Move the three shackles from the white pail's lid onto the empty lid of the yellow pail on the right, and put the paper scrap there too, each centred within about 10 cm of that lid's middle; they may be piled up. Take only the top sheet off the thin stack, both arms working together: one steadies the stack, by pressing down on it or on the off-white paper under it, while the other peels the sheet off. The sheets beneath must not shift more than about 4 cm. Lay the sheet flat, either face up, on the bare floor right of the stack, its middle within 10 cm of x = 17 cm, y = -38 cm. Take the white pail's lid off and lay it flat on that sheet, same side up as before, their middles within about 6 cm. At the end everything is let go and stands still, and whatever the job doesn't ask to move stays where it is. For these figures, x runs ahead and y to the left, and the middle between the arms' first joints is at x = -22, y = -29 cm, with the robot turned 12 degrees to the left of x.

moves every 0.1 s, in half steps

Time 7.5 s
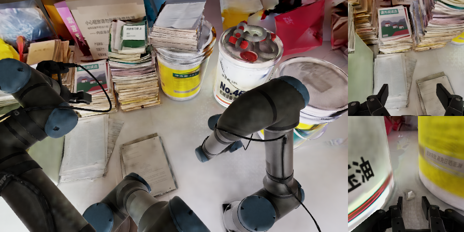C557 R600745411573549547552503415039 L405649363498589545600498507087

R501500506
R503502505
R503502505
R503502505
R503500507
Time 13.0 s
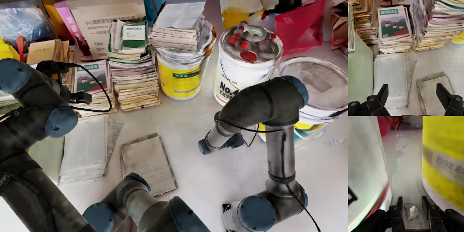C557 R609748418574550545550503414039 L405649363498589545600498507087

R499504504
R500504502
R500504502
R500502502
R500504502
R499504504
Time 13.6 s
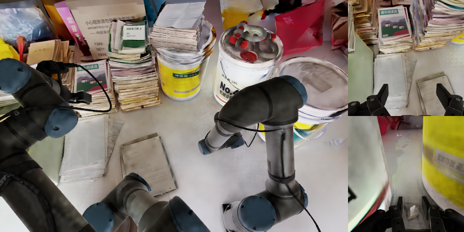C557 R609749418574550545551503414039 L405649363498589545600498507087

R499504504
R500502502
R500504502
R500504502
R500504502
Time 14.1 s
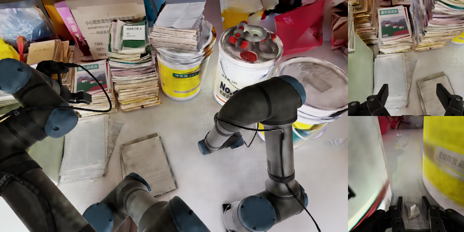C557 R609749418574550545551503414039 L405649363498589545600498507087

R498502501
R500502502
R500504502
R500504500
R500504500
R500500500
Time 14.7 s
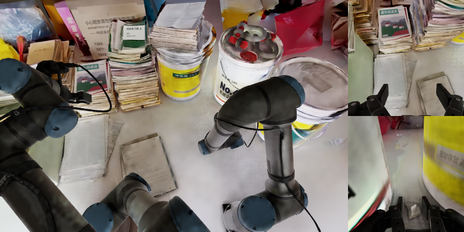C557 R609750418574550545550503414039 L405649363498589545600498507087

hold
R500498500
hold
hold
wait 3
R500498498
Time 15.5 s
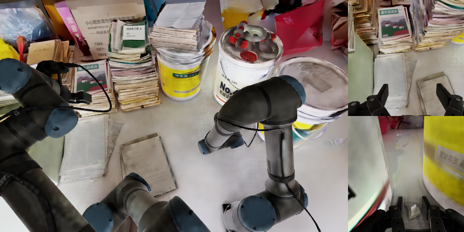C557 R609749418574550545551503414039 L405649363498589545600498507087

R500498498502500500461
R500498498500500500461
R500500498500500500463
R502502499498500500476
R500502500500500500476
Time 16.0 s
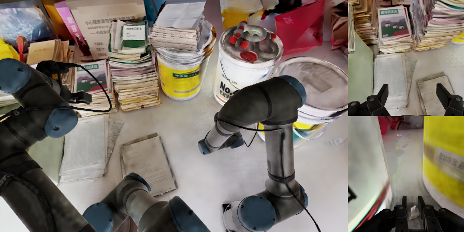C557 R609749418574550545550504414024 L405649363498589545600498507087

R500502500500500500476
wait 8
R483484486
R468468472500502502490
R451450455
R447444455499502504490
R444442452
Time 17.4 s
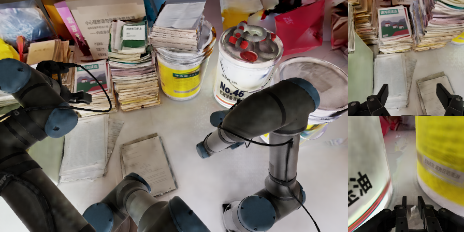C557 R601741411574551544549503413024 L405649363498589545600498507087

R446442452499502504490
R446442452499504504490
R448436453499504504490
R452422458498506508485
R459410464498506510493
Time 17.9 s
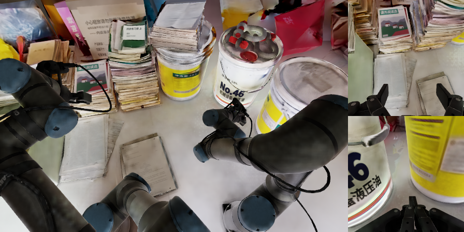C557 R590726400573555541546504412000 L405649363498589545600498507087

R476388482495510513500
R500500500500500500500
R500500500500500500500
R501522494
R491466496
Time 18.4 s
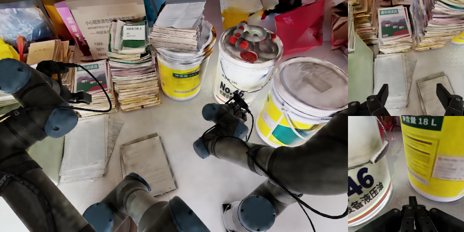C557 R588719398572557538545504411000 L405649363498589545600498507087

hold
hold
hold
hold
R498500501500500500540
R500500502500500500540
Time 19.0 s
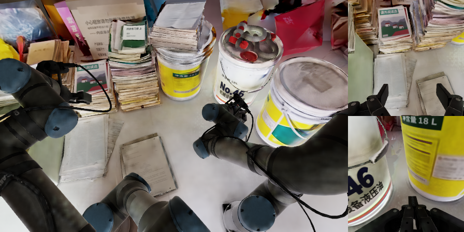C557 R587719398572557538545504411009 L405649363498589545600498507087

R500500502500500500540
R500500500500500500540
R500500500500500500532
R500500500500500500519
R500500500500500500507
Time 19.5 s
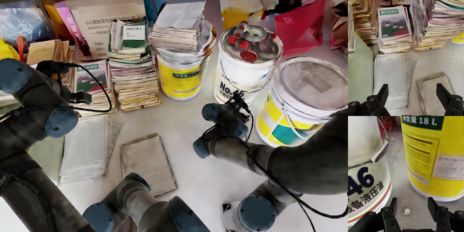C557 R587719398572557538545504411060 L405649363498589545600498507087

hold
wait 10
R500500500502502500500
R500504500503504505500
R502508499508510510500
R503514497511516515500
